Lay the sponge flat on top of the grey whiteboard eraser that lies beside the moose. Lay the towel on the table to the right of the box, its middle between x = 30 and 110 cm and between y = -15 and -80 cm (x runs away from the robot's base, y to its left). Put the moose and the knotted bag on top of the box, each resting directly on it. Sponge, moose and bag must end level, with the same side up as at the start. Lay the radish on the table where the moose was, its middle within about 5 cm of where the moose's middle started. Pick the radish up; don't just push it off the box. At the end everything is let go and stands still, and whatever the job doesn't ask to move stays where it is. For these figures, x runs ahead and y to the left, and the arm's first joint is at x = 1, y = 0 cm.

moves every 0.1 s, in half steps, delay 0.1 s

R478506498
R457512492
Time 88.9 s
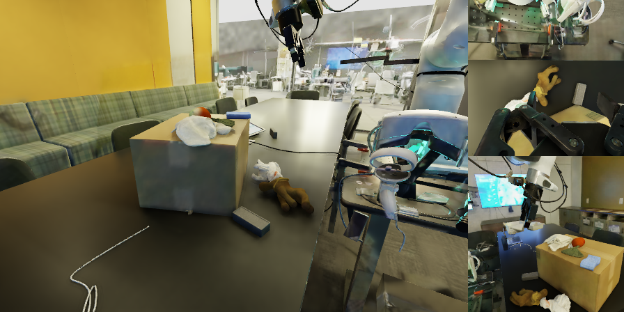C522 R557501447525591468452483414085e644404423

R428522489502496504500
R404530487505494507500
R394532486505494509500
R391534487507490511500
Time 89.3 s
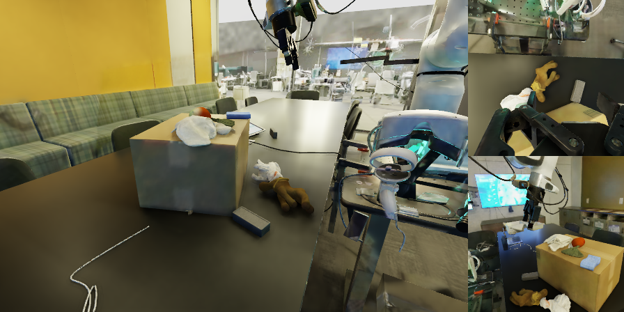C522 R549504446524592470456483412085e640405424

R391536490510488513500
R391536490511486515500
R419524497508490512500
R420524498511488512500
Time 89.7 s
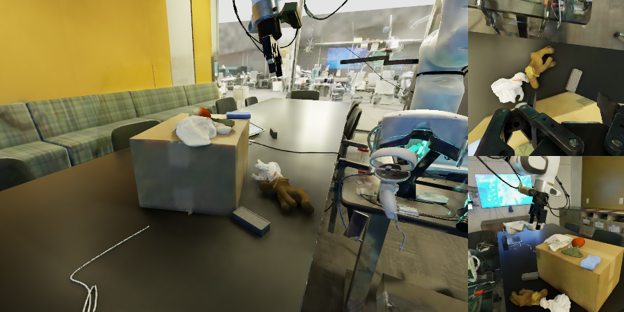C522 R534510442519595475463484409085e631407426

R417526503511486515500
R405532501513482516500
R425524499508486512500
R420528498510484513500
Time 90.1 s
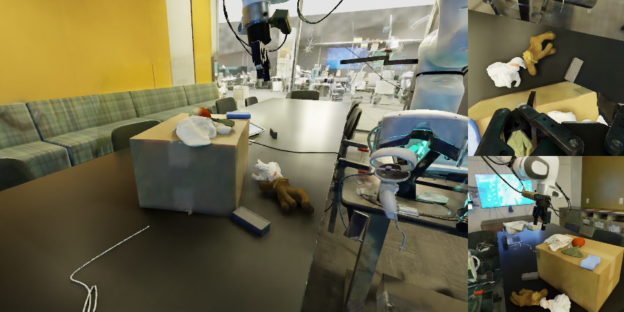C522 R524515441515597481469486406085e625409427

R413530500511484515500
R402532499511480517500
R423524498508484512500
R419524497510484513500
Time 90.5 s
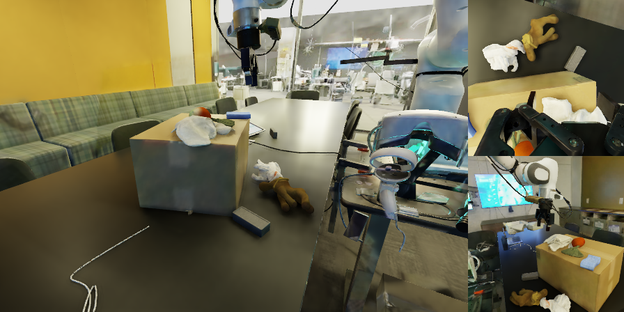C522 R514519440509599486477488403085e619412428

R412524499511482515500
R398526498511480517500
R419520497508484512500
R414522496510484513500
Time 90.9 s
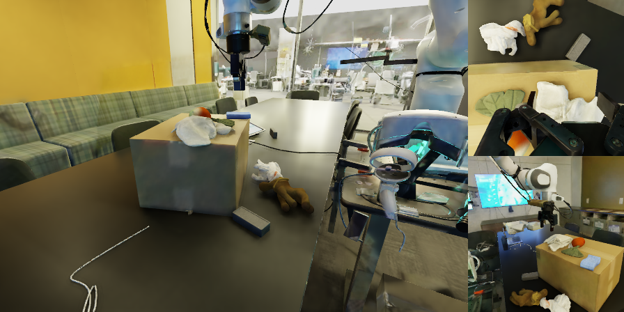C522 R503523438504599491484491402085e613415429

R409522497510482516500
R396524496511480517500
R417518496508484512500
R413522495510484513500
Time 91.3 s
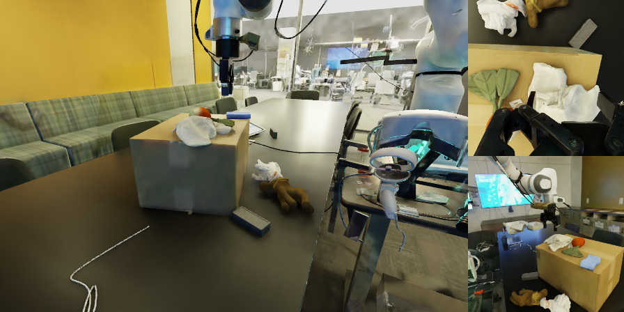C522 R493526437498600495492495400085e607419429

R413524498508484515500
R412524496510484516500
R422522497507484514500
R434524497505488509500
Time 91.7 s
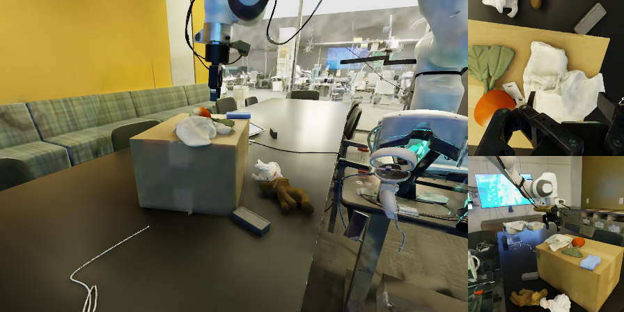C522 R483530435493600498498498400085e601423429

R445524501505492507500
R453522503503494505500
R461518503503496505500
R465516504502496504500
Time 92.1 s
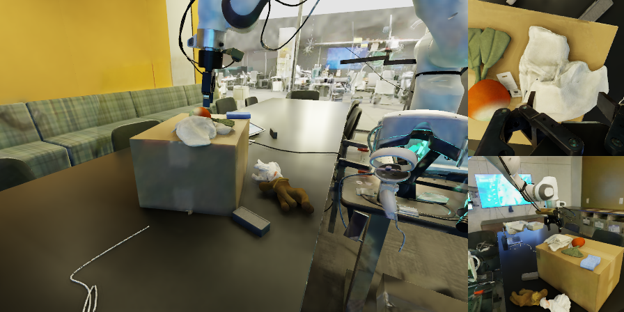C522 R479533435492600499500499400085e598426429

R468512504
R468512504
R468512504
R471510504
